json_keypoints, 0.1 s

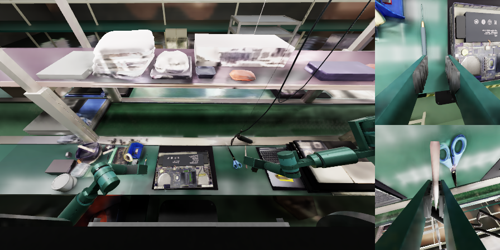R 391 -384 77, 56 11 -82, 12 97 21, 9. L 314 273 102, 31 -16 -94, -2 -99 16, 26. Base. Camera 60 1 821, 64 0 -77, 0 -100 0
{"right": {"points": [323.4, -397.2, 175.5, 388.8, -398.4, 73.8, 392.4, -369.9, 80.0]}, "left": {"points": [276.5, 292.3, 214.9, 313.2, 250.6, 106.1, 314.3, 296.0, 98.8]}, "base": [0.0, 0.0, 0.000]}

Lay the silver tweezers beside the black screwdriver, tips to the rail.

{"right": {"points": [279.9, -371.8, 174.4, 353.7, -363.8, 79.6, 358.9, -346.1, 87.3]}, "left": {"points": [287.9, 289.6, 218.0, 319.4, 231.1, 115.5, 321.5, 274.5, 101.6]}}
